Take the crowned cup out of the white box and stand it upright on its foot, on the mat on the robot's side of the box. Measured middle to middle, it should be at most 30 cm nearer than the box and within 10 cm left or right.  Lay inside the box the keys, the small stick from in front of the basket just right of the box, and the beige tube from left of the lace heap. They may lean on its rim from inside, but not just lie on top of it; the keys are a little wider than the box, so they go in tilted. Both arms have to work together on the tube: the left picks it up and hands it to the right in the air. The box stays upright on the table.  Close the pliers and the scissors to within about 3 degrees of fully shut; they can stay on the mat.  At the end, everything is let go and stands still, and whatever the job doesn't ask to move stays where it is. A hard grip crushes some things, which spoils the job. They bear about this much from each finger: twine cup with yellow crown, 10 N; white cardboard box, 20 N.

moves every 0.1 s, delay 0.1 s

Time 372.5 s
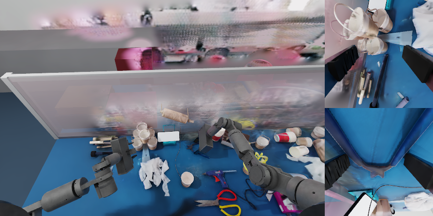C545 R560739391466594504487500401082e599653310 L463701367522573565526559424068e378670279 E500545

R500500500500500500491
R500499500500500500491
R500499500500500500491
R500500500500500500491
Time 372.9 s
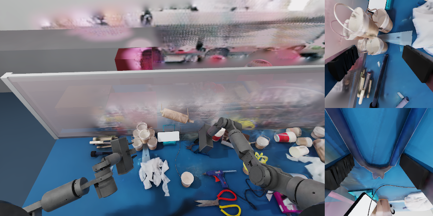C545 R560739391466594504487500401068e599653310 L463701367522573565526559424068e378670279 E500545

R500500500500500500491
R500500500500500500491
R500500500500500500495
R500499500500500500495
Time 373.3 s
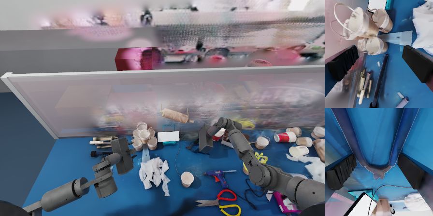C545 R560739391466594504487500401064e599653310 L463701367522573565526559424068e378670279 E500545

R500500500500500500511
R500500500500500500511
hold
hold
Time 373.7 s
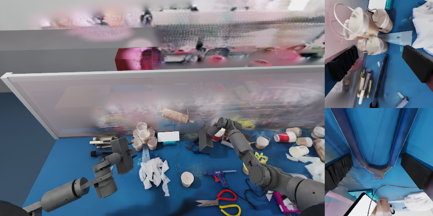C545 R560739391466594504487500401074e599653310 L463701367522573565526559424068e378670279 E500545

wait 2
R500488500
R500476500
R503466493500499496500
R506460487500498492500
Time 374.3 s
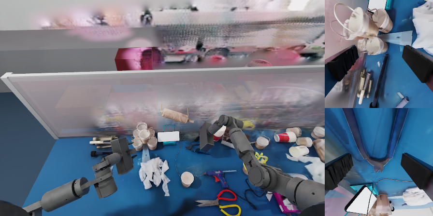C545 R561732390467594504488500401074e598654308 L463701367522573565526559424068e378670279 E500545

R508461481500496488495
R510462476500495486495
R509463475500496486491
R509464476499496486492
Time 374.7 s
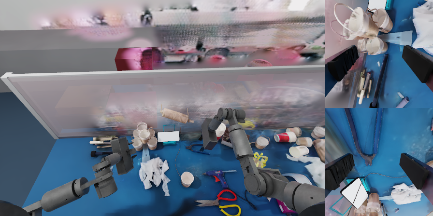C545 R565715381485599501493500400068e592655303 L463701367522573565526559424068e378670279 E500545

R507472482500497489495
R505478488500498492500
R503489493500499495500
R500497499
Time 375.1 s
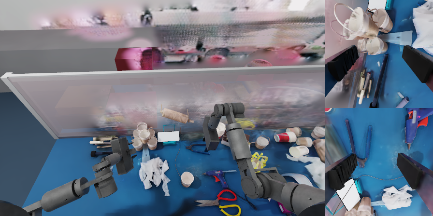C545 R568705374500600500497500400061e589655301 L463701367522573565526559424068e378670279 E500545

hold
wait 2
R504502498501501500500e506504497
R516510490503503497500e522515489
R530520477505505494500e542527478
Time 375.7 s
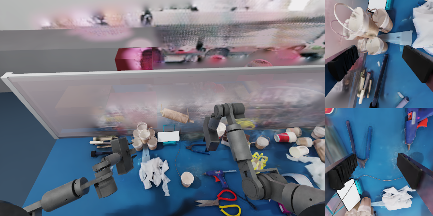C545 R569705373502600502496502400061e593657299 L462701367522573565527559424068e378670279 E500545

R536528459505505493500e559533467
R536534437504501492500e572532457
R534538416501497493500e580526451
R532538400497494494500e580516450
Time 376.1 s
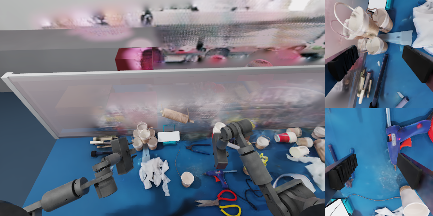C545 R582717351511599508492509401061e617669285 L462701367522573565526559424068e378670279 E500545

R531532395494493494500e573506455
R527523406492493496500e558499465
R519513440494495497500e535497479
R509505477498498498500e513498492
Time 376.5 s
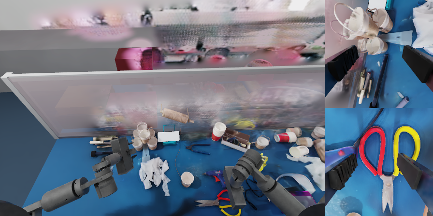C545 R593729312517599501501501400061e644672268 L463701367522573565526559424068e378670279 E500545

R502501496
hold
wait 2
R500505499
R500511499
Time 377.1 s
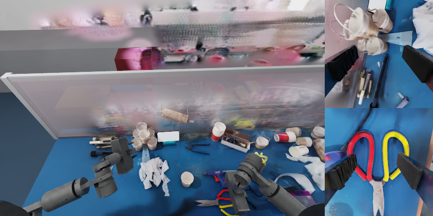C545 R594730309518598500502500400061e646672266 L462701367522573565526559424068e378670279 E500545

R500514499
R500511499
R501511499
R501513499500501501500
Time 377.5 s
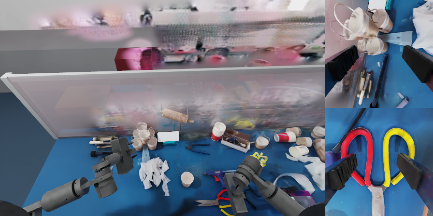C545 R594735308518598500503500400061e647672265 L462701367522573565526559424068e378670279 E500545

R501513498
R500507499
R500502500500500500495
R500500500500500500495
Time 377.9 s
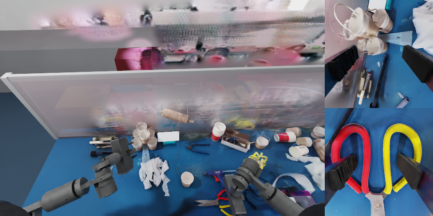C545 R594739308517599500502500400059e647672264 L462701367522573565526559424068e378670279 E500545

R500500499500500500493
R500500500500500500493
R500500500500500500493
R500500500500500500493
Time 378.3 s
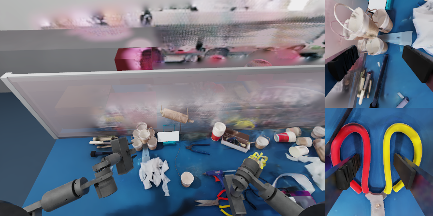C545 R594739308517599500502500400051e647672263 L462701367522573565526559424068e378670279 E500545

R500500500500500500493
R500499500500500500493
R500499500500500500493
R500500500500500500493
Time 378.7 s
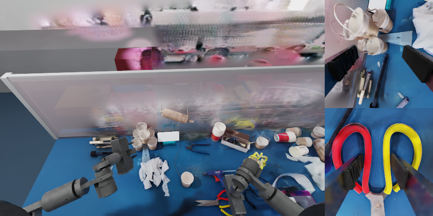C545 R594739308517599500502500400039e647672264 L462701367522573565526559424068e378670279 E500545

R500500500500500500493
R500500500500500500493
R500500500500500500493
R500499500500500500493
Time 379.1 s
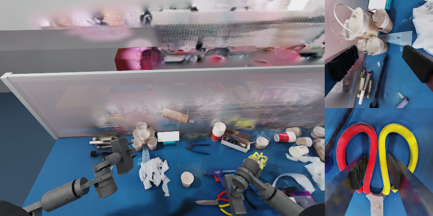C545 R594740308517599500502500400029e647672264 L462701367522573565526559424068e378670279 E500545

R500499500500500500493
R500500500500500500493
R500500500500500500493
R500500500500500500495
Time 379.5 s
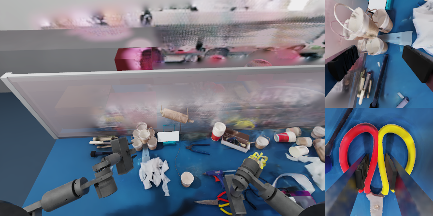C545 R594739308517599500502500400024e647672264 L462701367522573565526559424068e378670279 E500545

R500500500500500500495
R500500500500500500517
R500499500500500500517
R500499500500500500506
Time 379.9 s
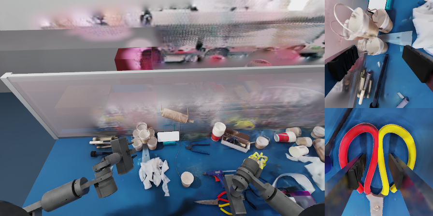C545 R594740308517599500502500400037e647672264 L462701367522573565526559424068e378670279 E500545

hold
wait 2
R500486500
R500473500
R500463501
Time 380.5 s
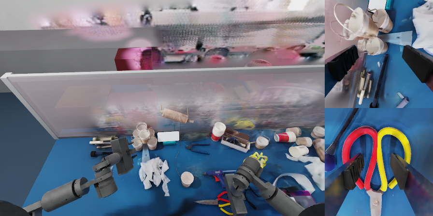C545 R594735308517599500502500400040e647672264 L462701367522573565526559424068e378670279 E500545

R500455501
R499462502
R499471502
R499485501
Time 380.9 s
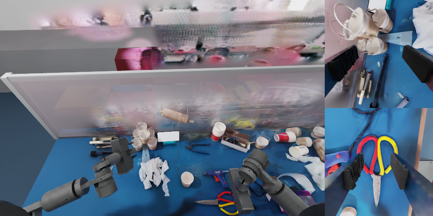C545 R594719308517599500501500400040e646672268 L462701367522573565526559424068e378670279 E500545

R499497501
hold
hold
hold
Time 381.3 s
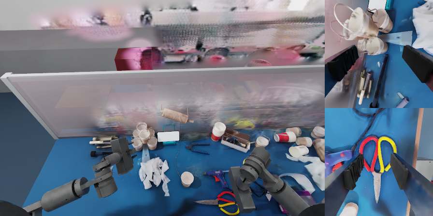C545 R594717308517599500501500400040e645672269 L462701367522573565526559424068e378670279 E500545

hold
hold
hold
hold
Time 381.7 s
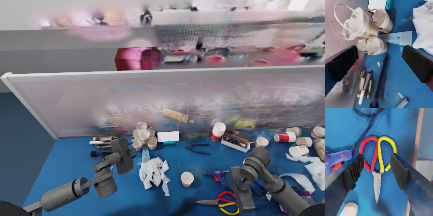C545 R594717308517599500502500400040e645672269 L462701367522573565526559424068e378670279 E500545

hold
hold
hold
hold
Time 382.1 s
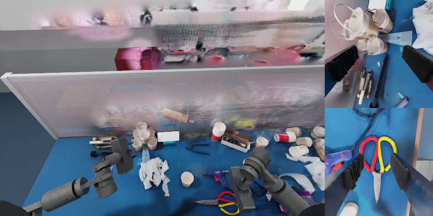C545 R594717308517599500502500400040e645672269 L462701367522573565526559424068e378670279 E500545

hold
hold
hold
hold
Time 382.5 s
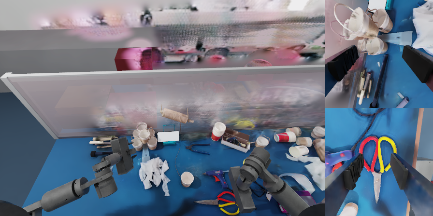C545 R594717308517599500502500400040e645672269 L462701367522573565526559424068e378670279 E500545

done
